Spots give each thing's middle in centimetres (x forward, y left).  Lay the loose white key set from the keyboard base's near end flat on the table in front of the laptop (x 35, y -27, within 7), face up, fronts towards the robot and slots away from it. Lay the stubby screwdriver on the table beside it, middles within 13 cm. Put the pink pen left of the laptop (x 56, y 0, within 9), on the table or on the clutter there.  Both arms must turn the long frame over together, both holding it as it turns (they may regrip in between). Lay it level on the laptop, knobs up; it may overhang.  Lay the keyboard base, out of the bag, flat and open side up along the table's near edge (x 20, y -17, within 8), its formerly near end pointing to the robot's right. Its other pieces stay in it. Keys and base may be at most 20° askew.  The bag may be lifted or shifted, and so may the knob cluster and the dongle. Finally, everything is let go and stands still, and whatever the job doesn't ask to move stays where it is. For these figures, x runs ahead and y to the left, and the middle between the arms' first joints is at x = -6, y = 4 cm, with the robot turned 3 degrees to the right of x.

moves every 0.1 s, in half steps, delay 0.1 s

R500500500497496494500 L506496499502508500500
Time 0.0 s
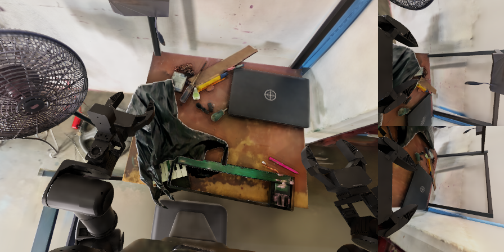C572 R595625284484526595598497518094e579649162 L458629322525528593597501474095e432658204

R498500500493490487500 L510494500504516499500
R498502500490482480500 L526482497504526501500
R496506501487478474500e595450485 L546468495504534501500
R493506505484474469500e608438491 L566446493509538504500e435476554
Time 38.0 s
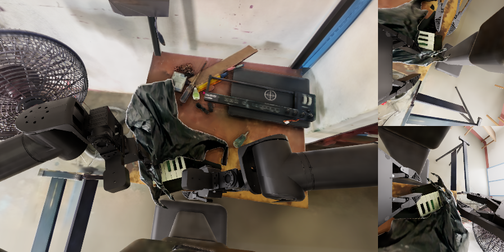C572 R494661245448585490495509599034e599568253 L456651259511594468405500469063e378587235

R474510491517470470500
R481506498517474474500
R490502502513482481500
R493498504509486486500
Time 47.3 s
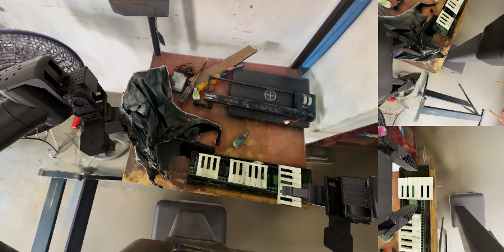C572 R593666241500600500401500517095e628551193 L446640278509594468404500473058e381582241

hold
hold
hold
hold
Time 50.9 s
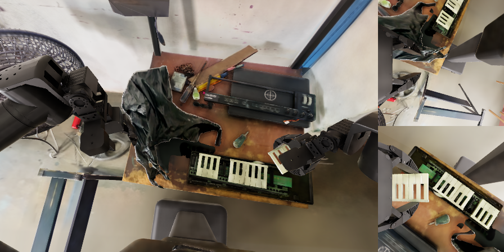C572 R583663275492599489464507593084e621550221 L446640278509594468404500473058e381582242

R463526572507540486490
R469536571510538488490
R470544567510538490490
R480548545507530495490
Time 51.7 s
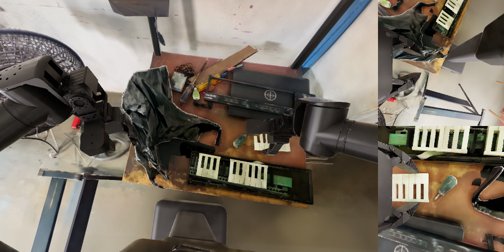C572 R575678292500600499504501600084e610558242 L446640278509594468404500473058e381582242

R498518500e505520505
R496510503502500500514e506516501
R498506502500502500511
R496502503500500502510
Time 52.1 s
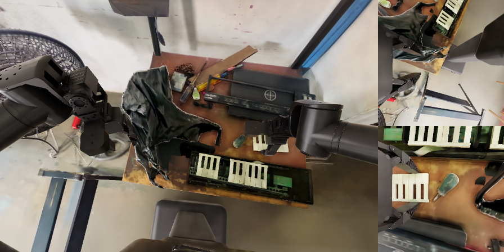C572 R575681292501600499504501600089e610560243 L446640278509594468404500473058e381582242

R498500500500500502506
R496500501
hold
hold
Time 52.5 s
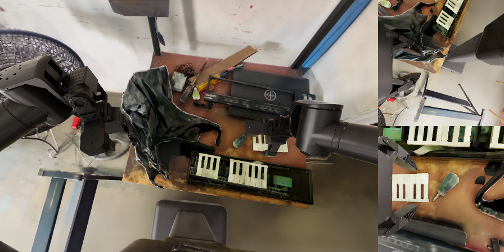C572 R575681293500600500504500600095e610560243 L446640278509594468404500473058e381582242

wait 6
R500484500
R500468500
R504444499
R507430495
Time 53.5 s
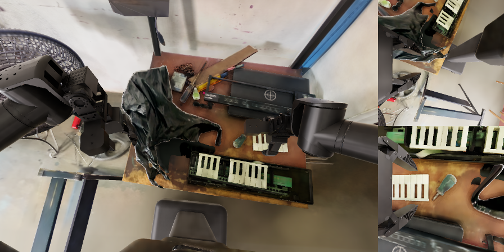C572 R575676292500600499504501600095e611558241 L446640278509594468404500473058e381582242

R515418483
R523416471
R526426468
R524436469
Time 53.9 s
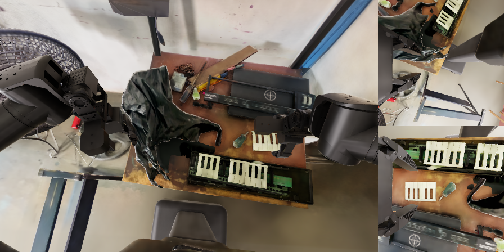C572 R578661288500600499504501600095e615550232 L446640278509594468404500473058e381582242

R518454476
R513468483
R508486490e513504481
R506496497e509508492
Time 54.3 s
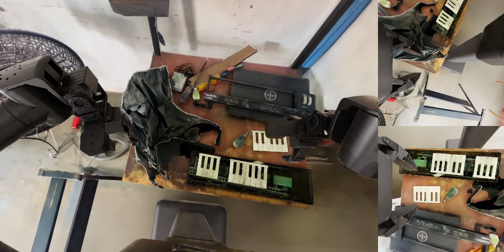C572 R581652284500600500504500600095e618547223 L446640278509594468404500473058e381582242

hold
hold
hold
hold
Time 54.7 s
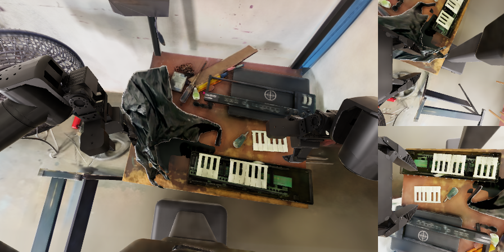C572 R581652284500600500504500600095e619548222 L446640278509594468404500473058e381582242

hold
hold
hold
hold
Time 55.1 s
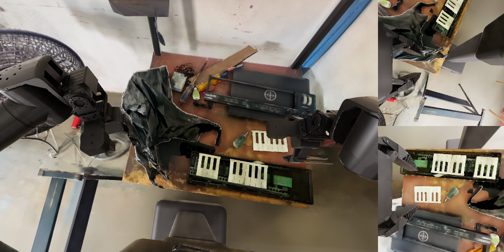C572 R581652284500600500504500600095e619548222 L446640278509594468404500473058e381582242

hold
hold
hold
hold
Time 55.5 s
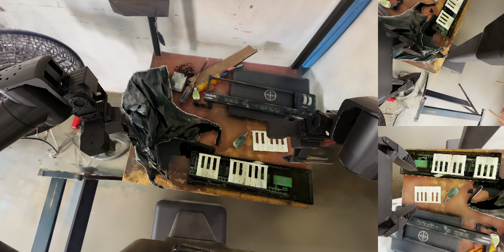C572 R581652284500600500504500600095e619548222 L446640278509594468404500473058e381582242

hold
hold
hold
hold
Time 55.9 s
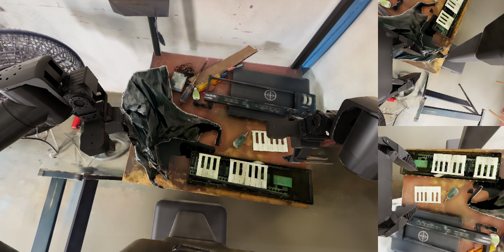C572 R581652284500600500504500600095e619548222 L446640278509594468404500473058e381582242

done
